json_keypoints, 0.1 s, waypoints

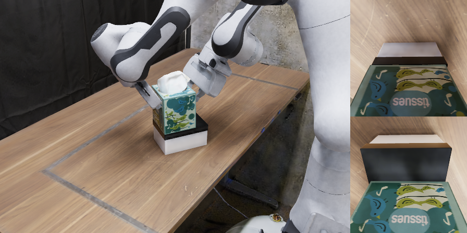R 483 92 180, 29 44 -85, -83 55 0, 47. L 556 205 181, -30 -44 -85, 83 -56 0, 46. Camera -66 1006 701, 49 -72 -50, -83 -56 0
{"right": {"points": [447.4, 39.4, 281.7, 510.7, 74.0, 180.1, 454.8, 110.9, 179.9]}, "left": {"points": [591.8, 257.9, 282.3, 583.3, 186.6, 180.5, 528.2, 223.7, 180.8]}}

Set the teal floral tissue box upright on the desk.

{"right": {"points": [450.7, 43.1, 281.2, 512.9, 78.0, 179.1, 457.1, 114.2, 179.2]}, "left": {"points": [588.8, 254.2, 281.9, 580.6, 183.0, 180.1, 525.5, 220.1, 180.3]}}
